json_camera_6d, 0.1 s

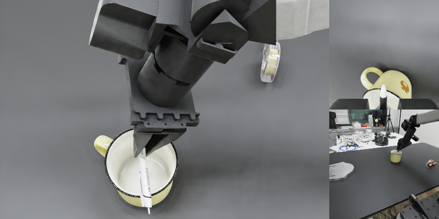R -29 52 488, -36 45 82, 92 4 39, 8. Camera 557, 0 -45 -89
{"arm": {"position": [-0.029, 0.052, 0.488], "rotation": [-0.143, -0.893, 0.427, 0.922, 0.036, 0.385], "gripper": 0.008}}

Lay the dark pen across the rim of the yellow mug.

{"arm": {"position": [-0.032, 0.049, 0.478], "rotation": [-0.107, -0.884, 0.455, 0.916, 0.090, 0.391], "gripper": 0.002}}
